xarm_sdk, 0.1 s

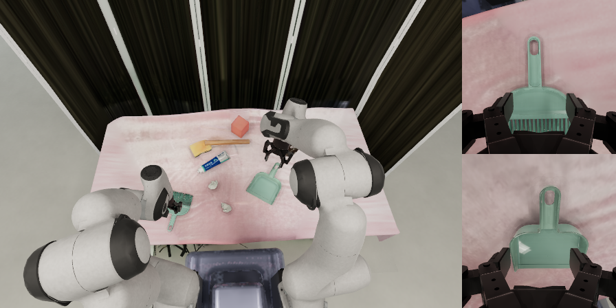R 514 -177 121, -29 19 -94, -55 -84 0, 62. L 303 295 93, -3 2 -100, 25 97 1, 56. Camera -99 28 1200, 52 0 -85, -1 -100 0
right.set_servo_cartesian([514.5, -176.8, 120.9, -179.8, 20.4, -33.2])
right.set_gripper_position(617)
left.set_servo_cartesian([303.4, 295.1, 92.9, 179.2, -1.7, 165.7])
left.set_gripper_position(556)

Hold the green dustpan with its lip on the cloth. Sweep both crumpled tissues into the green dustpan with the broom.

right.set_servo_cartesian([520.0, -193.5, 84.1, -180.5, 19.8, -32.9])
left.set_servo_cartesian([284.0, 293.1, 68.1, 179.8, 0.1, 167.1])
left.set_gripper_position(555)
